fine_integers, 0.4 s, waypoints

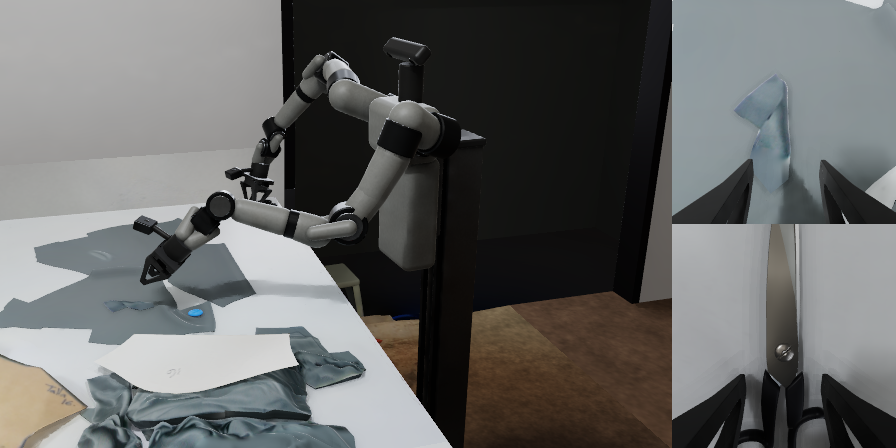R 266 -603 15, 26 6 -96, 22 -98 0, 48. L 679 -20 75, 60 -38 -71, -54 -84 0, 44. Base. Camera 894 1674 806, -35 -87 -34, -93 37 0
26614,-60332,1513,-30623,-3366,-4133,4829,67878,-2028,7451,26119,-7568,10823,4354,0,0,0

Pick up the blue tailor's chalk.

27947,-59230,7610,-30114,-3326,-4385,4829,66281,1074,7517,25912,-10074,9359,4482,0,0,-5
